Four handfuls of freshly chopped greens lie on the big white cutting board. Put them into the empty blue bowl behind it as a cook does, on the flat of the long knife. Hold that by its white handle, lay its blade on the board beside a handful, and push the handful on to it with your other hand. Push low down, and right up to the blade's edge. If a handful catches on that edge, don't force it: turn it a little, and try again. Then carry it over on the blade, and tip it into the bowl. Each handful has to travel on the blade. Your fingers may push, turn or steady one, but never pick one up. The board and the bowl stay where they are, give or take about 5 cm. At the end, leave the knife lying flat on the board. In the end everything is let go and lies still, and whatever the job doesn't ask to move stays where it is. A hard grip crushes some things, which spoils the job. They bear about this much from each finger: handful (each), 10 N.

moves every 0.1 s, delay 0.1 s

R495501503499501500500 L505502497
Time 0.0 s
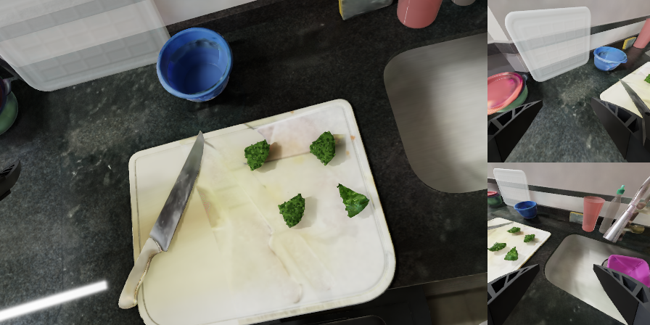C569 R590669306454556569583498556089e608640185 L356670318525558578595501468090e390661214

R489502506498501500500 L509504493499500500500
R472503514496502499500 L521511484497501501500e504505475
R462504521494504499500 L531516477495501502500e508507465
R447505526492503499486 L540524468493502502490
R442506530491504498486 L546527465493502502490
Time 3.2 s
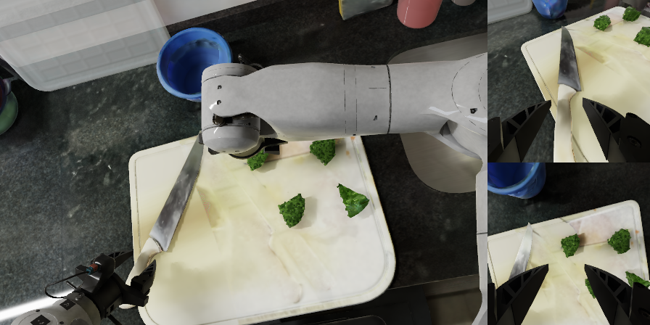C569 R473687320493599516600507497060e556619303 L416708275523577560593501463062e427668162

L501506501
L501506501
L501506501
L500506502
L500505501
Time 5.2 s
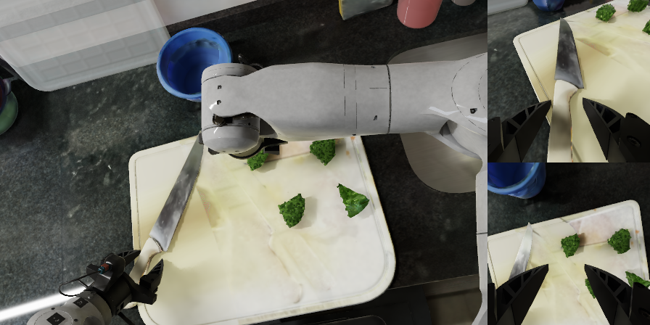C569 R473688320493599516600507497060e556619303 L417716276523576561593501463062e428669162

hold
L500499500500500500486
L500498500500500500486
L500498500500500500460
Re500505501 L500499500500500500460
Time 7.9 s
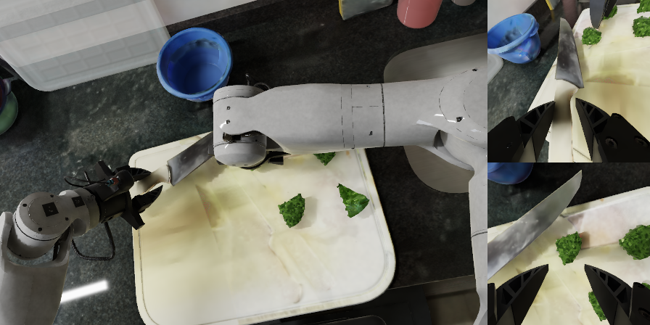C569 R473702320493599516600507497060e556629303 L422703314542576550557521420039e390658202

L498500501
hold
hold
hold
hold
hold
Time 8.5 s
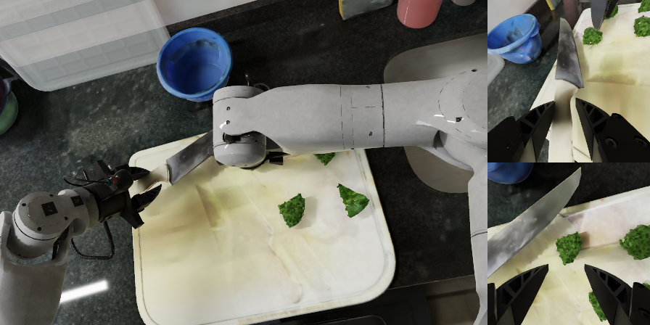C569 R473702320493599516600507497060e556629303 L421703314542576551557522421039e390658202

hold
R501509502 L498500503
R502519504500501499500 L496499505
R503526505499499499500 L493499509
R502527505500497499500 L491499511
R503519514500490498500 L492498510
R503509522500483497500 L494498508
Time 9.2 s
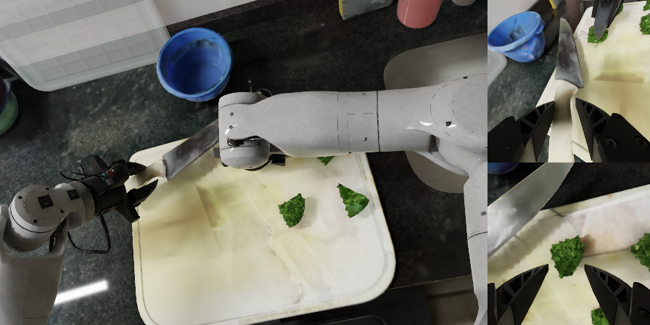C569 R474711322493599515600506502060e555633303 L419703317542576551557522421039e389658205

R504502519501469496500 L497499505
R504500509502455495500 L499499502
R503500505502450497500
R503500505501450499500
R504500506500450499500
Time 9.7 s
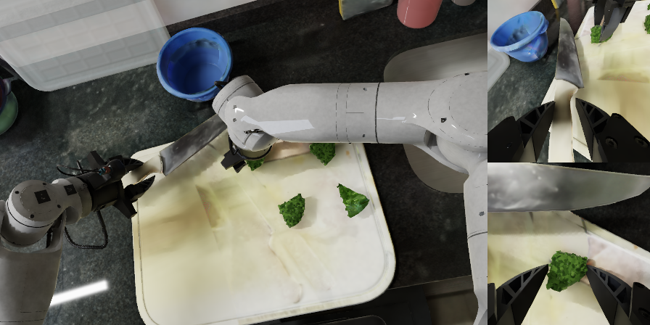C569 R474713328489599512573500568060e554630303 L417703319541576551557522421039e389658207

R502501504499450499500e487452499
R505499507501441498500e476440496
R510500505501429495500e468442492
R515500504501418493500e462448490
R523501501502407489500e458457489
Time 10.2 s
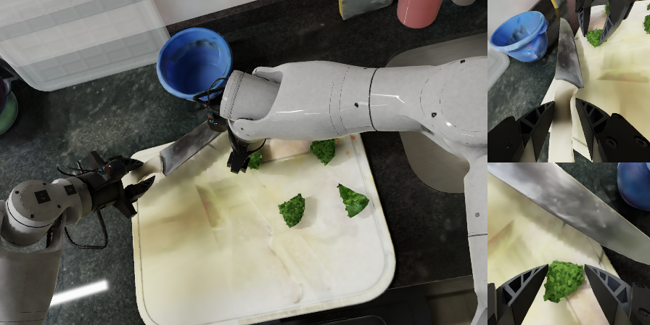C569 R467713331475596507526500597060e551621303 L417703319541576551557522421039e389658207

R533502498502408485500e460469490
R541503498503414482500e464480491
R543497500502452481500e481484494
R532489505502498486500e500487497
R509482502501531497513
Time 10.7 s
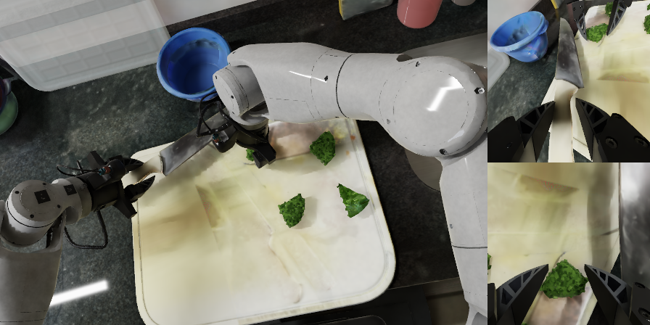C569 R472712330486599492446500584060e542612300 L417703319541576551557522421039e389658207

R502480496500543501513
R505483490500545504495 L502500499
R506488483501544507488 L503500497
R510495477501544509476 L505501494
R512495474502549509483e534496497 L507501492
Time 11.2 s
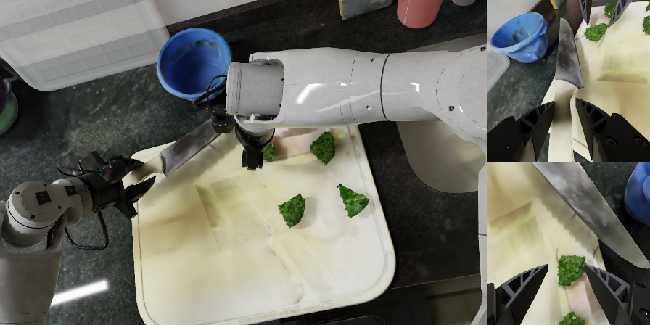C569 R474705329480598506513497599057e555613302 L418703318541575551557522421039e389658206

R518496472502554508473e527484494 L509502490
R527497472502559506482e522482494 L509502490
R532500475500551502490e517487495 L507503492499501500490
R532503478499539499500e511493497 L504502495
R517502486499515499500 L502501497
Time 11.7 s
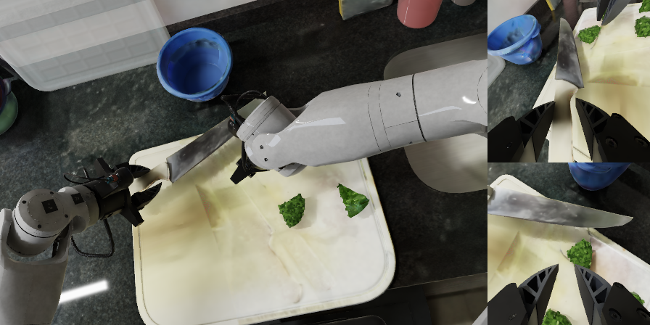C569 R477703321476594525573500568027e564611301 L422703315542576550556522420039e389658203

R503500496 L501501498
hold
hold
hold
R501503498500506500500 L498502504500501500490
R502507497500512500500 L497502508500503500490
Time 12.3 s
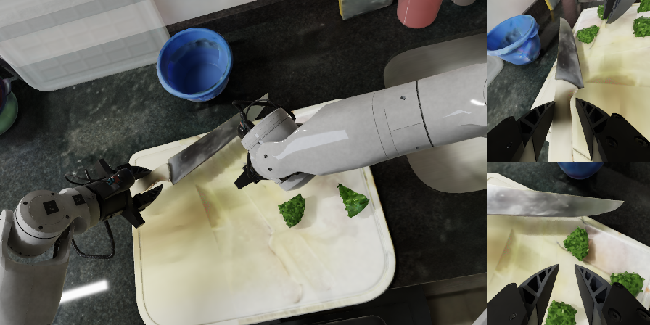C569 R479703319479594527579500561027e565611301 L422703314542576550556522420039e389658204

R501517493500511499500 L495503517500507500490
R500524493500510499500 L493503523500510501490
R501527494499505499500 L492503525501509501490
R501525497 L494502525502508500490
R501517500 L497510516501504499490
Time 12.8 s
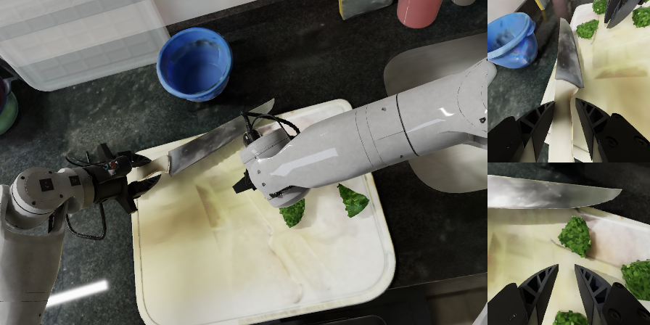C569 R479712317484594530587500549027e560616302 L420706322548577543544521413039e389659214

R501510499 L499515509
R500504500 L501517502
R500502499 L501516500
L501512499
L501509499
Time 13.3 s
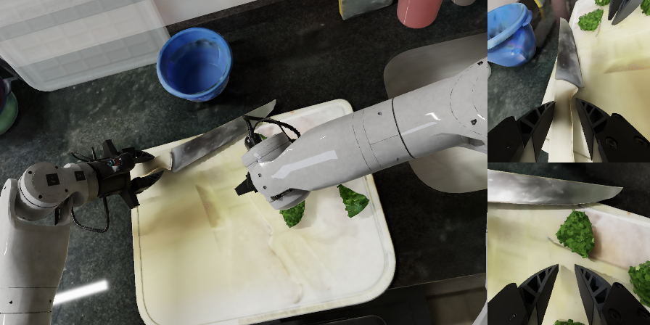C569 R480715317484594530587499548027e560618302 L419713325549576543542522412039e391662218

L501505500
L501503500
hold
hold
R499500502
R498498504
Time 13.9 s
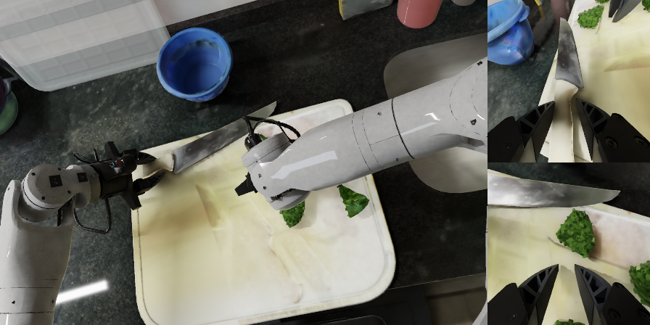C569 R480716317484594530587499548027e559618302 L419714325549576543542522412039e391663218

R496498509
R495499513
R495499516
R496499516
R496499516
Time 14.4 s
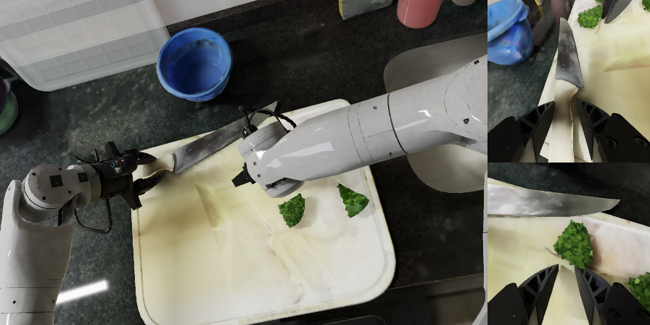C569 R478716322484594530587499549027e558618303 L419714325549576542542522412039e391663218

R496499516
R496499516 L501500500500501501490
R496499517 L503500501
R496499515 L506499504
R495499514 L509498505
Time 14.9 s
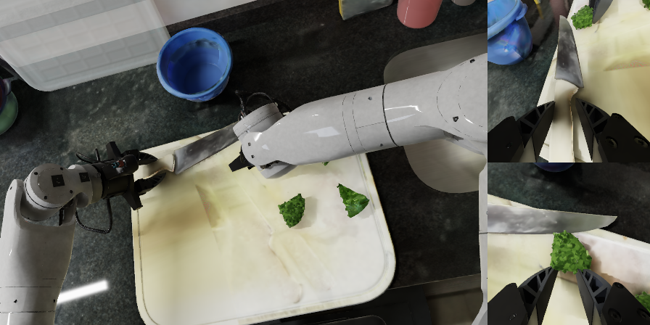C569 R476715330484594530587499549027e556619303 L420715325549576542542522412039e391663219

R494499512 L509498505
R494499511 L509498505
R493499512 L509498505499500500490
R492498514 L508499505497500499490
R492497514 L505499504496500498490
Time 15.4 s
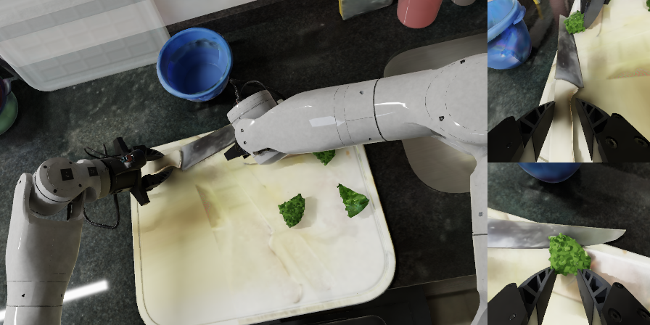C569 R474715336484594530587499549027e553620303 L424715327549577541542520411039e393665221

R492497514 L501499503496500497490
R494498511 L500499502497500498490
R495498508 L500499502497500498490
R497498504 Le497494503
R498499501 Le496494500
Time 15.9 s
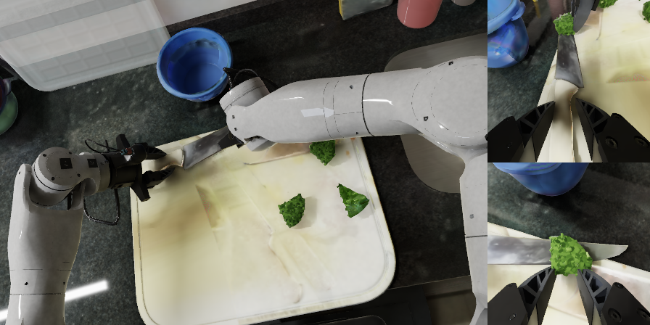C569 R471715341484594530588499548027e550621303 L425715328552577536542513410039e393665225

L498499500
L498499500
hold
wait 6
L500498501499500499490
L500497502496500498490
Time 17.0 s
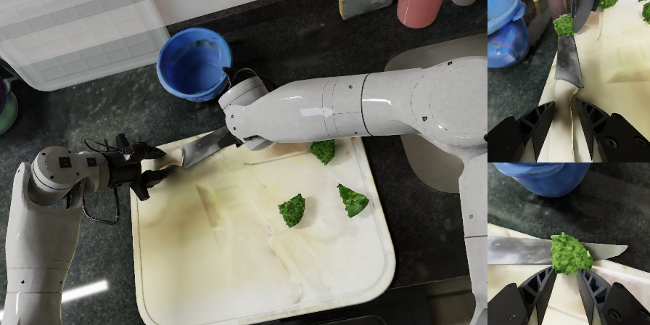C569 R471714341484594530588499548027e550620303 L424715328552578535542512410038e393664226

R502499497 L499492504493500497490
R504499495 L499487506492500496490
R508496488 L498475507494499496490
R510494483 L498467506496499497490e492479512
R510482483 L496459506499499498490e488475505
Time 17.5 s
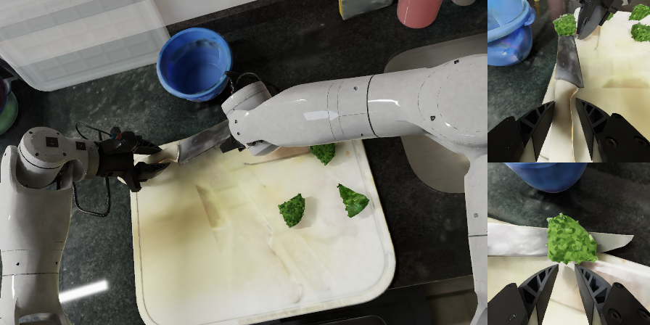C569 R472714338484594530588499548027e552619303 L424708328557578526543498410038e393661233

R509472485 L490456505501498501490
R509468489499506502500 L487461508502496501490
R511472489497511503500 L485468511502495500490
R517483491495521504500 L477479517502492500490e495483505
R521492492493530506500e525514500 L471486522502490500490e496483508
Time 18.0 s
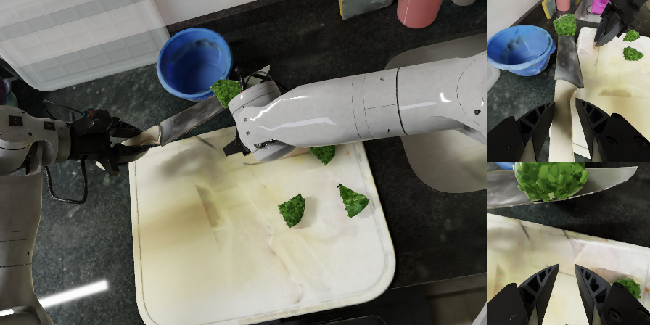C569 R478702331485595528593503537027e560614302 L419691332556577530549499413038e389653235

R524498491491533507500e529524500 L467494522501490501490
R523501488489534508500 L469496523501490501490
R523500489490535507505 L477498520501492501490
R524500490490535506505e527524495 L482498517501494500490
R523500490491533506500e528529493 L489499511500496500490
